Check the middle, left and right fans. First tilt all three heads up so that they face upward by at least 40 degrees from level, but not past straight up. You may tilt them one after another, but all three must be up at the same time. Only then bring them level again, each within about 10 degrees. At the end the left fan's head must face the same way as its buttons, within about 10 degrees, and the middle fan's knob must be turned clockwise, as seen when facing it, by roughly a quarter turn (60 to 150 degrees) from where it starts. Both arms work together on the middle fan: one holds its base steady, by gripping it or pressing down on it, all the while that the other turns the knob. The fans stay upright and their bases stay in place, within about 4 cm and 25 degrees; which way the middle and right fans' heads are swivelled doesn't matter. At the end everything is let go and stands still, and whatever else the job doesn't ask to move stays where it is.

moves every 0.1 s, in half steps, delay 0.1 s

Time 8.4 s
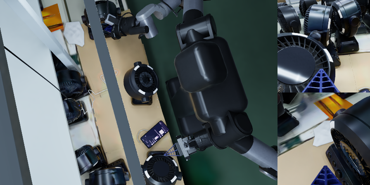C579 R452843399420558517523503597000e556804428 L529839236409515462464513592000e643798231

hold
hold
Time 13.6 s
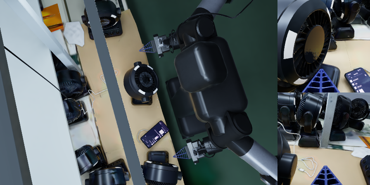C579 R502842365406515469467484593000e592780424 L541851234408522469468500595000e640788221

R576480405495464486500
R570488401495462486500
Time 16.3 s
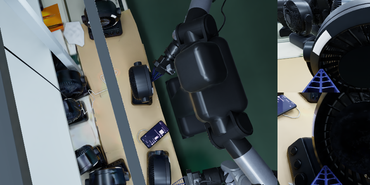C579 R515867332445532423423446533000e575795428 L537851199403508478479506598000e626781205

R505514497522482513500 L510506521502504499500
R507520496530476519500 L519510543502508499500
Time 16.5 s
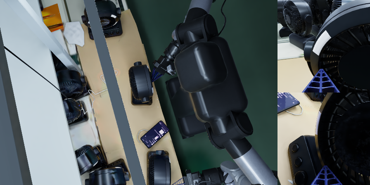C579 R515869332448536422423440523000e576795428 L538851200402508480480506598000e627781205

R507524496534474522500 L528520581507516497500
R507524497533472524500 L533524606509522496500
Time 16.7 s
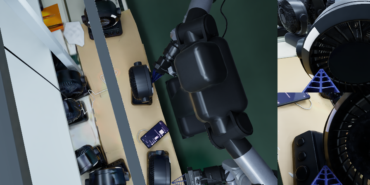C579 R517872331453542422427432507000e576796428 L540852207401508485486505599000e628782206

R504522499533472524500 L523526620512522494500
R506522499536472523500 L510526625512522494500
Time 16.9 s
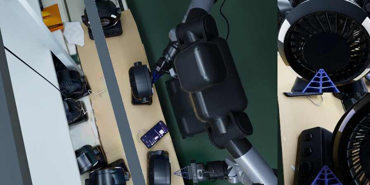C579 R517875331458548423434426490000e578797427 L543855220401511494494501600000e629783208

R505520503535472525500 L493524628514524495500e497532505
R503518505535472525500 L481522625514526495500e489536502
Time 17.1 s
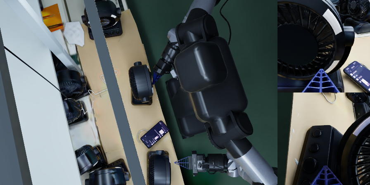C579 R518877331462554425443423473000e581798425 L543858233401513502502497600000e629787209

R504518507537474525500 L467518626513528497500
R503514507535474525500 L457516621513526497500
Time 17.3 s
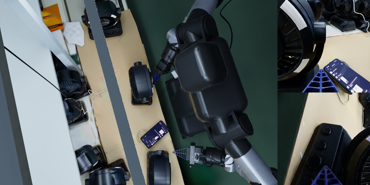C579 R519879332464561430454423457000e584799423 L539860246402514513512492599000e628791209

R504512507532476520500 L446514617512528494500
R503508507530478519500 L440512615512528494500
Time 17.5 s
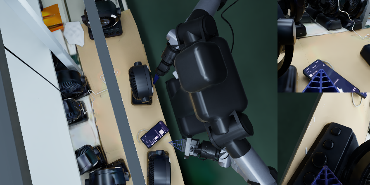C579 R520881333465567434464426443000e587800421 L534862258404516524522487597000e627796210

R503504505522486513500 L435510610512528494500
R501502502512492509500 L433510610512530493500e443560497
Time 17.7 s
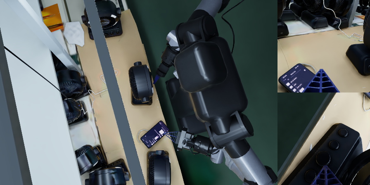C579 R520882333466571438472429435000e588801420 L527864270407517534531483594000e623802210

R500500502505496505500 L428512606510532492500e431564496
L427514608511532490500
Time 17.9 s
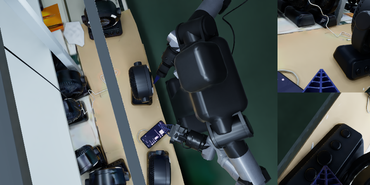C579 R520882334465571439475430433000e589801419 L520865281413519545541477589000e617809211

L426522604509532488500
L425526600507532487500
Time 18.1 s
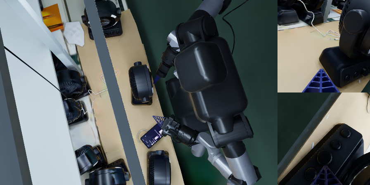C579 R520882334465571439475430433000e589801419 L513868292420521556549472582000e609816213

L428532590504530484500
L431538585502528484500e400554532
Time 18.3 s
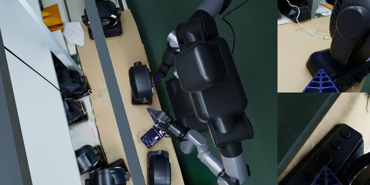C579 R520882334465571439475430433000e589801419 L506871303428525565557467575000e600823216

L449530558501520488500e420534525
L469522536498514491500
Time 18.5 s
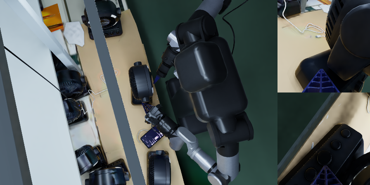C579 R520882334465571439475430433000e589801419 L499874309434527570561464571000e592827219

L488514516499506496500
L495504503
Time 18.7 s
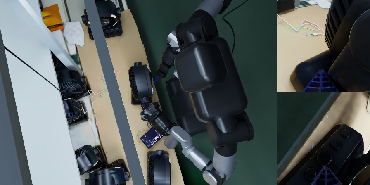C579 R520882334465571439475430433000e589801419 L498876311437529572562463569000e589828220

hold
hold
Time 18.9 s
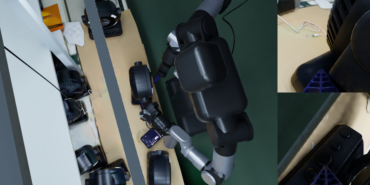C579 R520882334465571439475430433000e589801419 L498876311436528572562463569000e588828220

hold
hold
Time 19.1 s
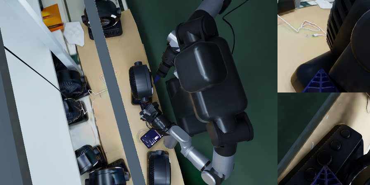C579 R520882334465571439475430433000e589801419 L498876311437528572562463569000e588828220

hold
hold
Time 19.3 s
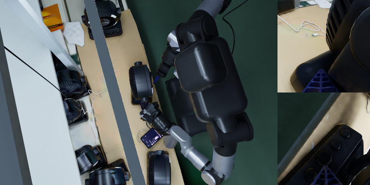C579 R520882334465571439475430433000e589801419 L498876311437529572562463569000e588828220

hold
L498504500
L496510499
L497514497
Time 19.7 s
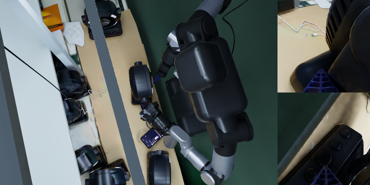C579 R520882334465571439475430433000e589801419 L498876311437528572562463569000e586827219

L500510498
L500508500
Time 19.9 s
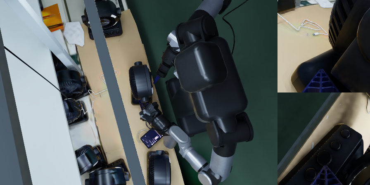C579 R520882334465571439475430433000e589801419 L498877311437529572562463569000e583826217

L500508500e510506509
L500510498e520510511
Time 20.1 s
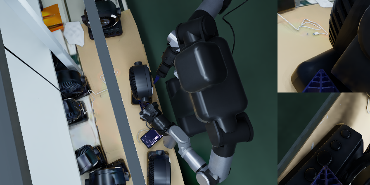C579 R520882334465571439475430433000e589801419 L497878311437528572562463569000e582826217

L500512498e524512512
L500514498e524510512
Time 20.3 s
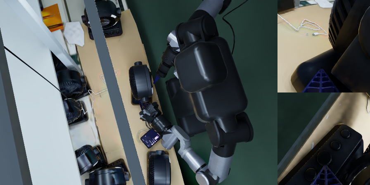C579 R520882334465571439475430433000e589801419 L497878311437528572562463569000e582826217

L501516496e522508509
L503516497e521506507
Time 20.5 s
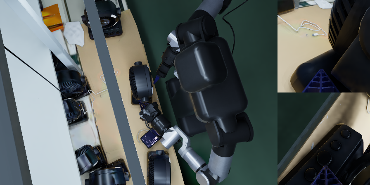C579 R520882334465571439475430433000e589801419 L497878312437527573563463568000e582826217

L503516495e519504505
L503516495e518504504
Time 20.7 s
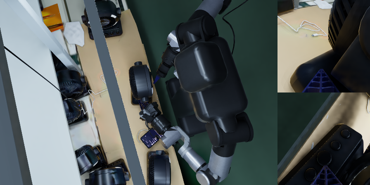C579 R520882334465571439475430433000e589801419 L497878312437527573563463568000e582827218

L503518495e516502502
L503518495e516502502
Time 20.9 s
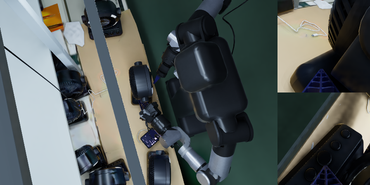C579 R520882334465571439475430433000e589801419 L497878312437527573563463568000e583827218

L504518493e514502501
R499506496500500500540 L504518493
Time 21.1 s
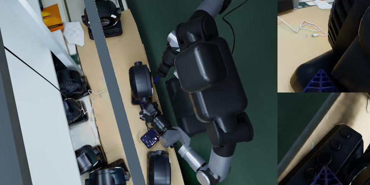C579 R520882334465571439475430433000e589801419 L497877312437526573563463568000e583827218

R497510493500500500540 L503518495
R496512493500502500529 L503518495
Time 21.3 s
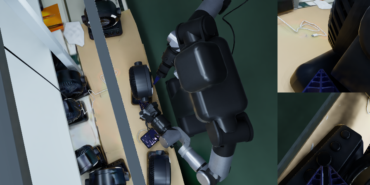C579 R520882333465571439475430433030e589802418 L497877312437526573563463568000e583827218

R494512492502502500509 L504518493
R496510493 L504516493
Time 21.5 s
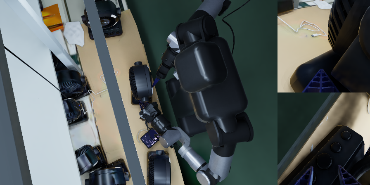C579 R520883332465571440474430433039e590803417 L497877312437526573563463568000e583827218

R496510493 L504516493
R495512495 L503516495
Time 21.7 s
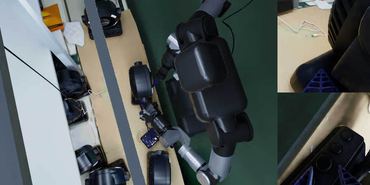C579 R519884331465571440474430433039e590805416 L497877312437526573563463568000e583827218

R496512493 L503518495
R496512493e513516478 L504518493
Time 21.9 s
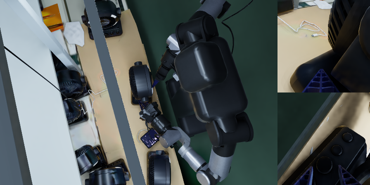C579 R519885330464571440474431433039e590806415 L497877312437526573563463568000e583827218

R497510495e515514479 L504518493
R491510502 L504516493
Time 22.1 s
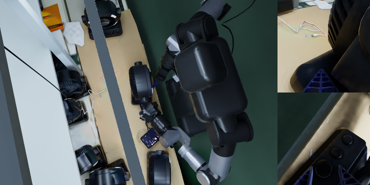C579 R519886329465571439475430433039e591807413 L497877312437526573563463568000e583827218

R487510503 L504516493
R487506501 L503518495
